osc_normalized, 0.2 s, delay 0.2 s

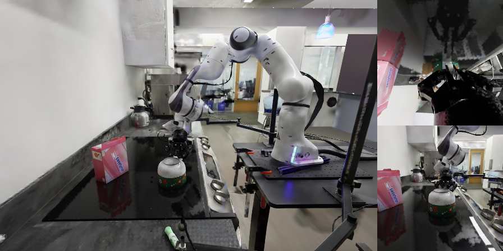R 540 47 36, 10 74 -66, -99 13 -1, 17. Camera 490 814 433, -1 -96 -27, -100 1 0

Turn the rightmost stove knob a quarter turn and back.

[-0.011, -0.068, 0.086, -0.023, 0.004, -0.043, -0.74]
